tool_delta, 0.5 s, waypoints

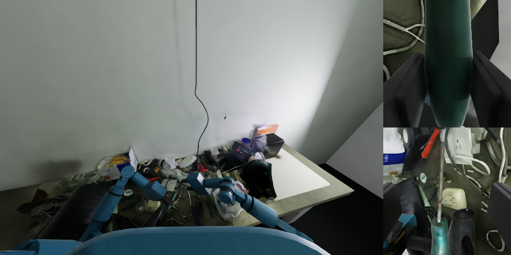R -59 682 394, -76 58 30, 53 82 -22, 61. L -151 703 300, 72 65 -25, 61 -76 -21, 27. Base. Camera 867, -2 53 85, 100 3 0

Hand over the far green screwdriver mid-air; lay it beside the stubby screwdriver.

R502497534500500508466 L500500500500500500473 B500500500
